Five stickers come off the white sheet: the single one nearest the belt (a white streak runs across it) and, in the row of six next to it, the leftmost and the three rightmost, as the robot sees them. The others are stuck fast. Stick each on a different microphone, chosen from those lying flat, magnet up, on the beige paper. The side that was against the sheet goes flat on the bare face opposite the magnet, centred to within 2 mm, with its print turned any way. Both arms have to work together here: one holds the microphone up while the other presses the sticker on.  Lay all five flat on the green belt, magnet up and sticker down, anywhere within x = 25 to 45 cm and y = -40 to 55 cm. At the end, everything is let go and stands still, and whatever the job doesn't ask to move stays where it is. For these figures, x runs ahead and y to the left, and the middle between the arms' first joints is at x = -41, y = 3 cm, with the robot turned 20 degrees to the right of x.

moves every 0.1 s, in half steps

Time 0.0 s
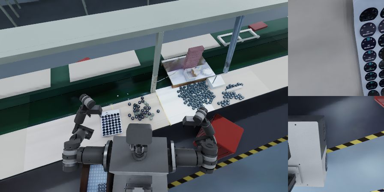C559 R603800352496600499600504497086e632772316 L400801377500600497600500498086e381771335

R500500500500500500460 L500500500501542498460
R497502498499498502460 L498502499499582497460
R495502497499498502475e526482495 L498502499499588497470
R497502498500500500487e534478495 L498502499501590498482e438462497
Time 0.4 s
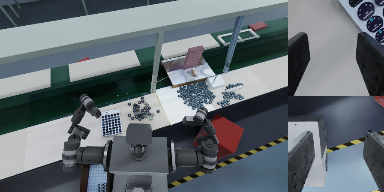C559 R603800352496600499600504496042e634770316 L400801377500600497586498449039e374767335

R501502498500500500495 L497502501501590498493e440460498
L496500500499588497500
L498500499500588496500
Re530476497 L500502500500590496500
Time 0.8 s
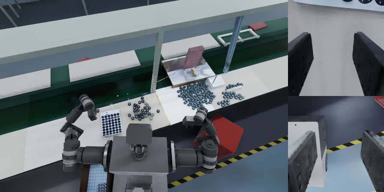C559 R603800352496600499600504497037e636769315 L400801377500600497521497402033e363759335

Re533472497 L498502499499590497500
L497500501501588498500
L499500502502588497500
L500502500500590496500
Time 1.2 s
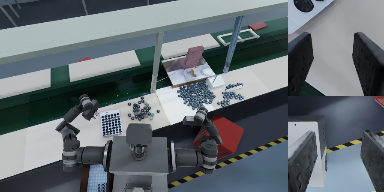C559 R603800352496600499600503497037e639767315 L400801377500600497458498409033e359754336

L498502499499588497500
Re520480498 L498500499501588498500
Re519480500 L499500502502590497500
L499500502500590496500
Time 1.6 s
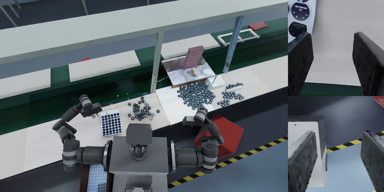C559 R603800352496600499600504496037e641764314 L400801377500600497405500470033e356750336

L500500500499546497500
hold
hold
hold
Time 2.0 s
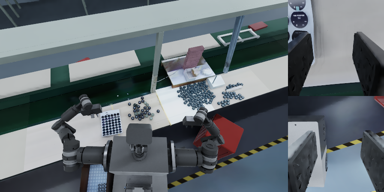C559 R603800352496600499600504496037e641764314 L400801377501600497402500481033e355749336

hold
hold
hold
L524518503e516512508
L571546511503498499500e547534522
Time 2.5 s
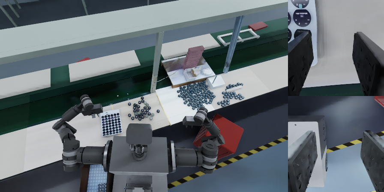C559 R603800352496600499600504496037e642764314 L404804378500600498402500480033e357750337

L582548511e553536524
L543522503e528518512
L509504501
hold
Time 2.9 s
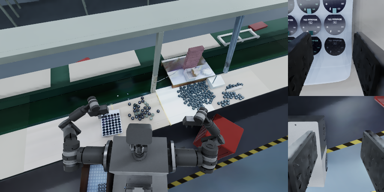C559 R603800352496600499600504496037e642764314 L413809379501600498402501480033e363754340

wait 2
R492504509e495500504
R472512530508498503500e488504509
R448524557517496503500e480508513
R428532582524496503500e468510520
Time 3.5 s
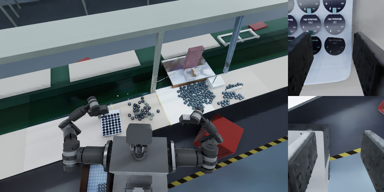C559 R597802359495600505600505498037e639765316 L413809379501600498402501480033e363754340

R410534599530492505500e461512525
R396530610537486504500e455512526
R383522613543480503500e451514526
R373510605546474502500e446512526
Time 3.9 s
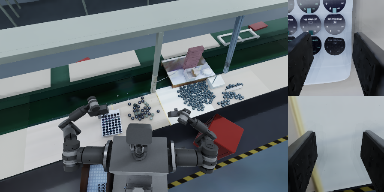C559 R571809385489593536599507513037e629767322 L413809379501600498402501480033e363754340

R368500590544470501500e449512522
R371490571541470502500e451510519
R382484549536472503500e458508514
R408484530528476501500e469504511
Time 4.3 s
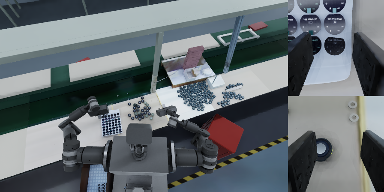C559 R545807399478579557594501535037e619769326 L413809379501600498402501480033e363754340

R446490516516486501500e481502507
R481496504504496500500e492502502
hold
hold
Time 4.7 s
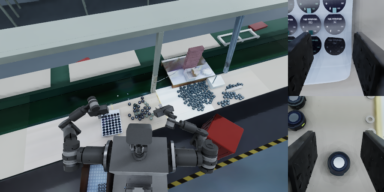C559 R540806400475577559592500539037e617770326 L413809379501600498402501480033e363754339

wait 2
R500512500502500501500 L499508497
R500524500504500500500 L499516497
R501528498504500500500 L500518500
R501528498503500502500 L500518500
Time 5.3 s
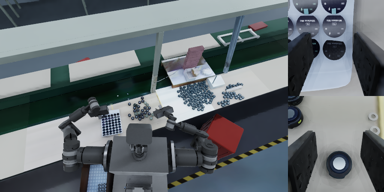C559 R540810400474575561592499539037e618772324 L413811379501600499402501480033e363755339

R502528497503500502500 L501518498
R501518498 L501512498
R502516501506500501500 L500512500
R500518500510500504500 L500518500
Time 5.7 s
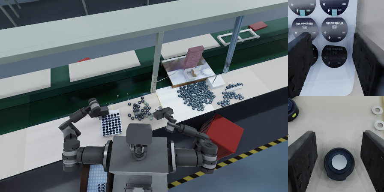C559 R540815400473571565592499539037e619774320 L413815378501600499402501480033e363757338

R501516498 L500514500
R501510498 L500508500
R500504500
hold
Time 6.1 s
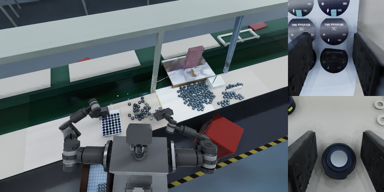C559 R541816400473571565592499539037e620776318 L413816379501600499402501479033e363757337

R500502500500500500484 L500502500500502500485
R500502500500500500484 L500502500500502500485
R500500500500500500494 L500500500500500500492e494492501
R500500500500500500494 L500500500500500500495e494492501
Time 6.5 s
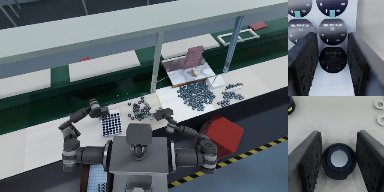C559 R541817400473570566592499539028e620775318 L413816379501600499402501480023e362757337

R500484500500500500494 L501486494500500500495
R500468500500500500504 L503472488500500500495
R490466496493502515500 L517468492501504487505
R483470494485502531500 L530470497501508475500
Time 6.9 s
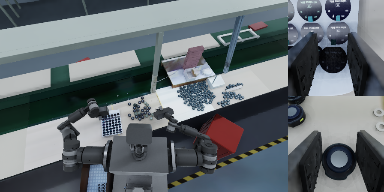C559 R539811399468571563592508538028e621775319 L415811377508600499402507482023e361755337

R475466491483502534500 L542464500501508472500
R469462490483504532500 L553460498500510469500
R465460488483504532500 L558458498500510469500
R464458489484504533500 L558458498499508471500
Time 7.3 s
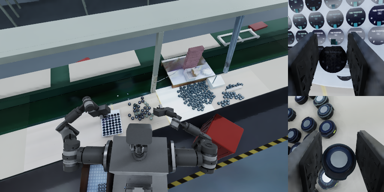C559 R533803397452568555588535533028e622774319 L426803376529596497405529489023e359755335

R462458488484502533500 L559458499502508471500e497496501
R462460488484502533500 L560458498502508471500e498498499
R462460488483504532500e486512492 L560458498499510471500
R462458486482504533500 L562458499500510469500
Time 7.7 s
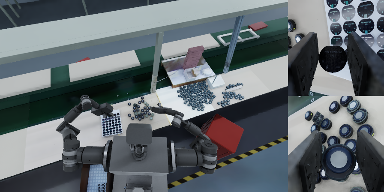C559 R524794394437560548576560525028e620776318 L440794376550586495413550496023e360756335

R459458486483504534500 L565456498502508471500
R461460487484504533500 L565456498501508472500
R462458486484502533500 L565458498500510469500
R461458487483502532500 L565458498500510469500
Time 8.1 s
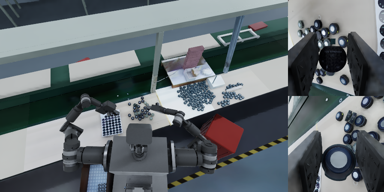C559 R517786392425550544561578516028e618778316 L452785376566575492425566502023e364759336

R461460487482504533500 L565458498499508471500
R459458486483504534500 L568456497499508471500
R459458486484502533500 L568456497502510471500
R459458486484502533500 L566456496502510471500
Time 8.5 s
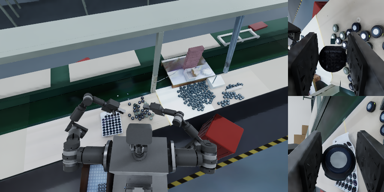C559 R508776389415535540540592504028e613781314 L467776375580559487442581507023e370763337

R459458486483504532500 L566456496499508471500
R459458486482504533500 L568456497500508469500
R462462488483502534500 L563460497500510469500
R465466488484502533500 L556464497499510471500
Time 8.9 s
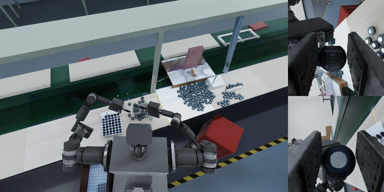C559 R499768386409518538515598490028e606785309 L481767374590539481462592511023e380767339

R475474491483504532500 L543470499499508471500
R483480494482504533500 L532478498500508469500
R490490496491502518500 L515488498499506483500
L504496498
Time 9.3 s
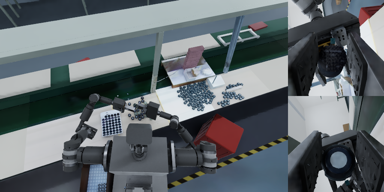C559 R494763384408503539494598479028e601788303 L488763374595522476481597512023e387771338

hold
hold
hold
L501500503
L502500504
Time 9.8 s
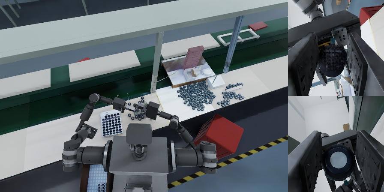C559 R494763384408503539494598479028e601788303 L488762374595522475481597512023e387771338

L503500502
L502498504
L501498506
L504500505e515506498
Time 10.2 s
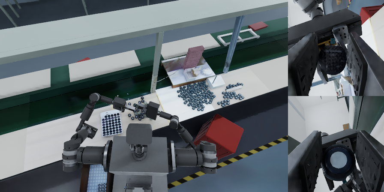C559 R494763384408503539494598479028e601788303 L488762375595521475481597512023e388770338

L504500505e518506497
L502500504
L502500504
L502500504
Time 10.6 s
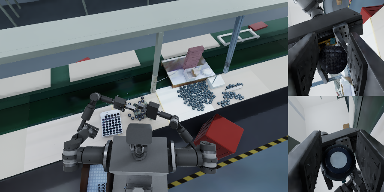C559 R494763384408503539494598479028e601788303 L489762376595521475481598512023e390771339

L502500504
L503500502
L503500502
L505500503e515506498
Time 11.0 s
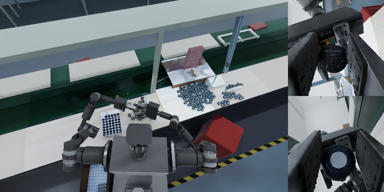C559 R494763384408503539494598479028e601788303 L489762376595521475481598511023e390770339

L503500502e518506497
L504500500
L504502500
L505502503
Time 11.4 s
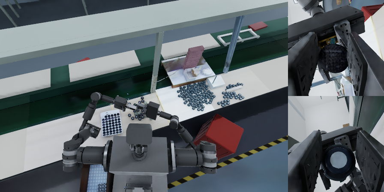C559 R494763384408503539494598479028e601788303 L490761377595521475481597512023e393771339

hold
hold
L503500502
L505500503
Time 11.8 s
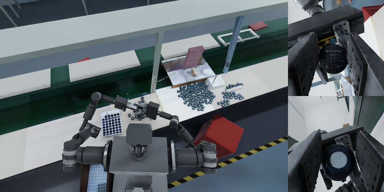C559 R494763384408503539494598479028e601788303 L491762377594521475481598512023e393771339

Le514506497
L502500501e515506495
L504500500
L504502500
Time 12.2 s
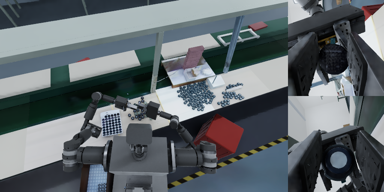C559 R495763385408503540494598479028e601788303 L492762377594521475481597512023e396771339

hold
L503500502
L505500503
L503500502
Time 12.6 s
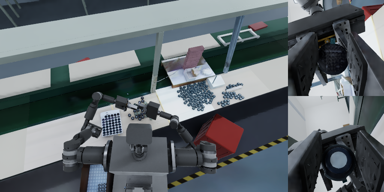C559 R495763385408503540494598479028e601788303 L492762377595521475481598512023e396771339

hold
L503500502
L505500503
L504500500e514504497
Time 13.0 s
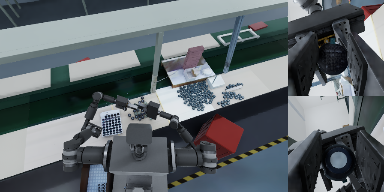C559 R495763385408503540494598480028e601788303 L493762378594522475481597512023e397771339

Le515506495
L503500502
L500500500
L500500500
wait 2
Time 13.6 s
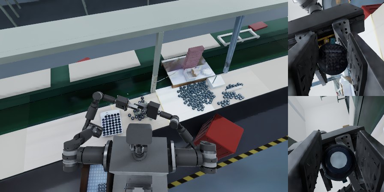C559 R495763385409503540495598480028e601788303 L493762378594522476481597512023e399771339

L502500501500500500515
L502500504500500500515
L500500500500500500505
L497500501
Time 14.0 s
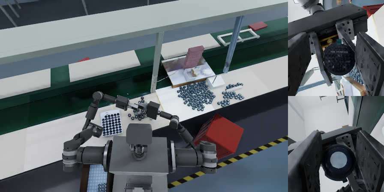C559 R495764385409504540495598480028e601788303 L493762378594521475481597512037e399771339

L489498498
L483498494
L488498497500500500473
L494498501500500500473
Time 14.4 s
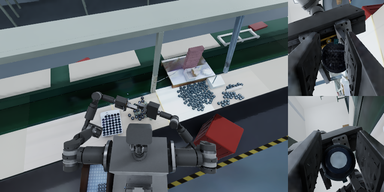C559 R495764385408503540495598480028e601788303 L492762378595521475481597512019e398772339

L501500503500500500492
L503500502
L507500504
L510502504e518500502
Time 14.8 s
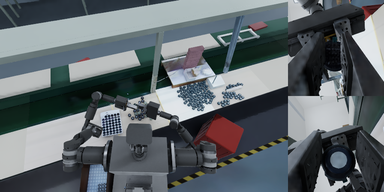C559 R495764385408503540495598480028e601788303 L492762378595521475481597512012e398772339

L506502501e517502499
L503500502
L494498499
L485498493
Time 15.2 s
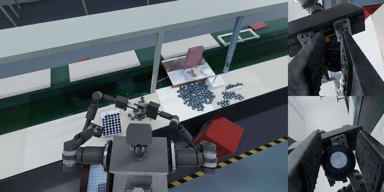C559 R495764385408503540495598480028e601788303 L492762378594522475481597512012e399772339

L476488490500500500530
L467478484500500500531
L458472481500500500509
L452466482
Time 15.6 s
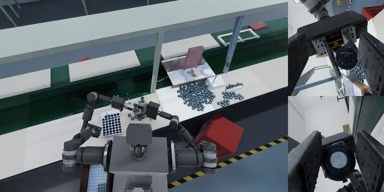C559 R495764385408503540495598480028e601788303 L485757375595521475481597512042e395773338

L472480492
L494498499
hold
hold
R487512490507496493500e500498504
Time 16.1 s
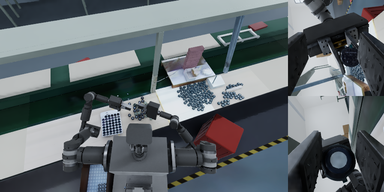C559 R495764385408503540495598480028e601788303 L482754374595521476481598512042e393772337

R458544465526486469500e494494517
R431584436550474442500e487488532
R429618421570462421500e482482541
R449638426585456409500e478478547
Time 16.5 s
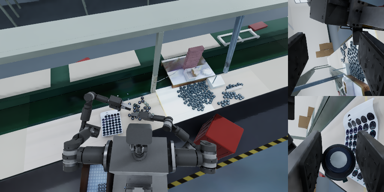C559 R481784370410535526542587528028e598785310 L482755374595521475481598512042e393772337

R477640446591452406500e475474548
R507622474591452411500e474474545
R524590496581458423500e478476536
R527558510563468440500e482480529
